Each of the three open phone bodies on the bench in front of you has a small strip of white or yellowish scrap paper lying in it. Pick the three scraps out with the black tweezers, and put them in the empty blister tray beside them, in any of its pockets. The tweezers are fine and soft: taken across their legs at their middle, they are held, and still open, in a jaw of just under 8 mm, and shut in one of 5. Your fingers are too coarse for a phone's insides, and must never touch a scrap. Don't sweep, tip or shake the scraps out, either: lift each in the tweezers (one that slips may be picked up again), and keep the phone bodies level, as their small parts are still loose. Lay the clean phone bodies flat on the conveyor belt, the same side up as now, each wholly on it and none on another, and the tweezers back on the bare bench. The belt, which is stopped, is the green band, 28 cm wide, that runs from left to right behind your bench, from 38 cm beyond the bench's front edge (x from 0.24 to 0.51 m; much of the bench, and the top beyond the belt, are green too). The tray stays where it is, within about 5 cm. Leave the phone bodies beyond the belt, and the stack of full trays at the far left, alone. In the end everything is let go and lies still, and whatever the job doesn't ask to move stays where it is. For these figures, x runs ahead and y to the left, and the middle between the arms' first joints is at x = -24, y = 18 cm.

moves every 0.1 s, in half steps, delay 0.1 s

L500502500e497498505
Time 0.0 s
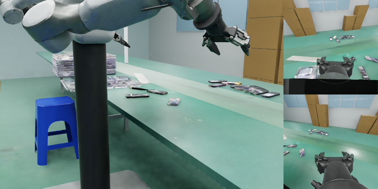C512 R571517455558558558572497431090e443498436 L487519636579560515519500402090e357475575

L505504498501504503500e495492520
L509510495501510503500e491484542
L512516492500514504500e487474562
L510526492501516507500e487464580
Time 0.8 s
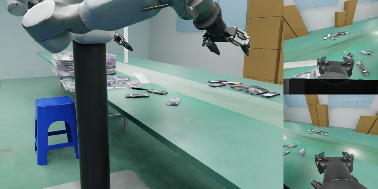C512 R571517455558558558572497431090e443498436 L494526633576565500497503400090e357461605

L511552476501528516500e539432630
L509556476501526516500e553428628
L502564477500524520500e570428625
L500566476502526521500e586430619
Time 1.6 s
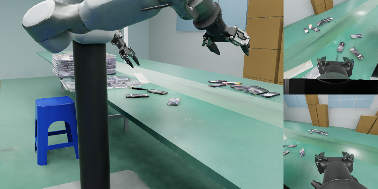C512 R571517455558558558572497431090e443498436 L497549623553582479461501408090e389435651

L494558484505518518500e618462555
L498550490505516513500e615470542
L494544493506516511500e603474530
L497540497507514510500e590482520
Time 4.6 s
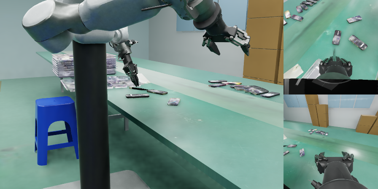C512 R571517455558558558572497431090e443498436 L498571618536590477447500415018e433428663

L503506499
L503506499
L504506500
L503506499
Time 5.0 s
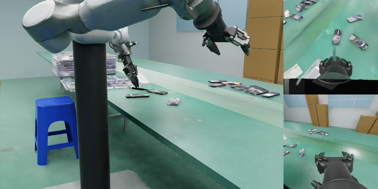C512 R571517455558558558572497431090e443498436 L498573619536590477447500415018e434429663

L503506499
L503506499
L504506500
L503508499
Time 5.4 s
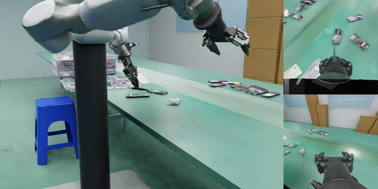C512 R571517455558558558572497431090e443498436 L498574619536590477447500415018e436430663

L503508497
L503506499
L504506500
L503508499
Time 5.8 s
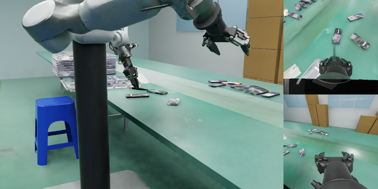C512 R571517455558558558572497431090e443498436 L499575618537590477447500415017e436431663

L498510499
L500500500
L500500500
L496504498
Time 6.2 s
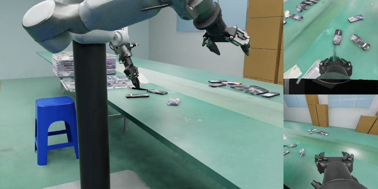C512 R571517455558558558572497431090e443498436 L499575618537590477447500415017e436431663

hold
hold
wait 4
L497498501499500497500
L496498500
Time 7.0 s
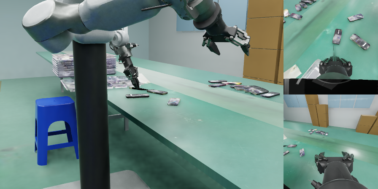C512 R571517455558558558572497431090e443498436 L499575618538590477446501416017e437431663

L496500500498498499491
L500500500500498500491
L500500500500498500494
hold
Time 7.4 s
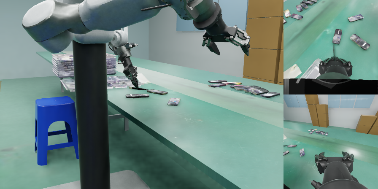C512 R571517455558558558572497431090e443498436 L499575619538590477447500415007e435431663

hold
hold
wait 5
L500500500500500500509
L500500500500500500509
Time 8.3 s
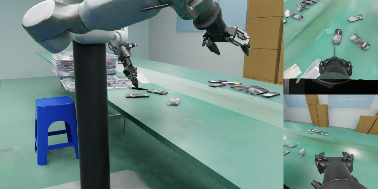C512 R571517455558558558572497431090e443498436 L499575619538590477448500415009e435431663

L500500500500500500506
hold
hold
hold
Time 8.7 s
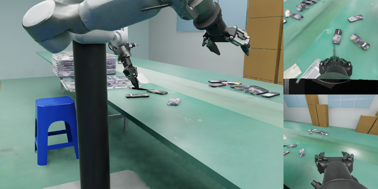C512 R571517455558558558572497431090e443498436 L499575619538590477448500415015e435431663

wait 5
L500500500500500500494
L500500500500500500494
hold
hold
hold
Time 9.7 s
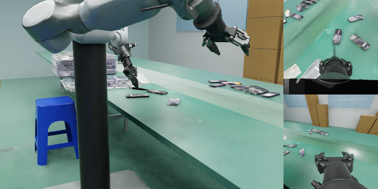C512 R571517455558558558572497431090e443498436 L499575619538590477448500415008e435431663

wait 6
L500500500500500500506
L500500500500500500506
hold
hold
hold
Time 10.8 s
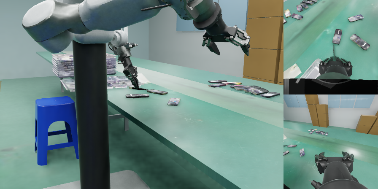C512 R571517455558558558572497431090e443498436 L499575619538590477448500415014e435431663

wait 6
L500500500500500500495
L500500500500500500495
hold
hold
hold
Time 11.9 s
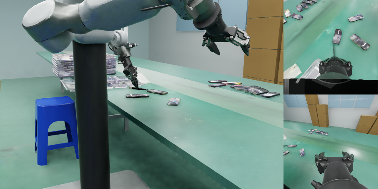C512 R571517455558558558572497431090e443498436 L499575619538590477448500415008e435431663

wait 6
L500500500500500500506
L500500500500500500506
L500500500500500500505
hold
hold
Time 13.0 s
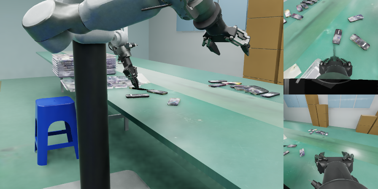C512 R571517455558558558572497431090e443498436 L499575619538590477448500415014e435431663

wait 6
L500500500500500500495
L500500500500500500495
hold
hold
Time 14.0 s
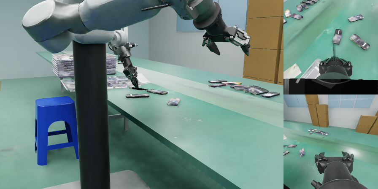C512 R571517455558558558572497431090e443498436 L499575619538590477448500415009e435431663

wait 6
L500500500500500500508
L500500500500500500508
L500500500500500500506
hold
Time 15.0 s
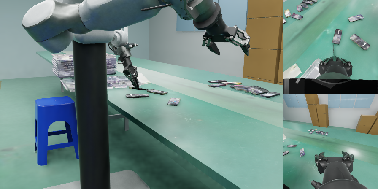C512 R571517455558558558572497431090e443498436 L499575618538590477448500415016e435431663

hold
hold
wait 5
L500500500500500500492
L500500500500500500492
